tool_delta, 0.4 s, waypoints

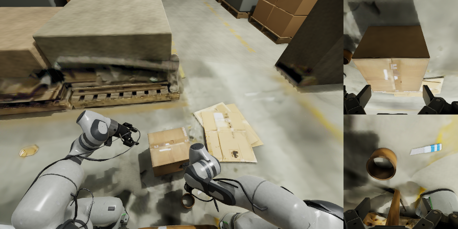R 191 977 186, 12 90 -42, 96 0 28, 88. L -192 807 460, 60 79 14, -23 0 97, 88. Camera 1158, 2 78 63, 100 -3 0

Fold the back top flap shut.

done
